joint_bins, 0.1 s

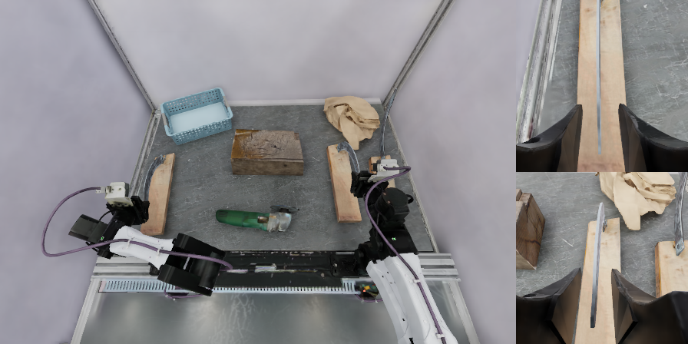R joints 5 21 15 -3 5 1, 258 -293 184, 99 1 -15, 1 -100 -1, 30. L joints 73 45 25 -32 59 48, 181 436 129, 92 5 -40, 5 -100 0, 35. Camera -113 13 855, 49 3 -87, 1 -100 -3

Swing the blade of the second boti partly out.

128 128 129 127 128 128 90 128 128 128 128 128 128 102
